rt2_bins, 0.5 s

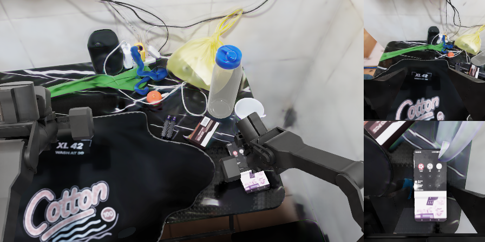R 314 -158 21, 31 6 -95, 21 -98 1, 86. L 351 301 270, 74 1 -67, 1 -100 -1, 86. Camera -73 57 895, 53 -4 -85, -8 -100 0

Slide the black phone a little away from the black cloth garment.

0 128 128 125 128 129 129 69 128 128 128 128 128 128 0
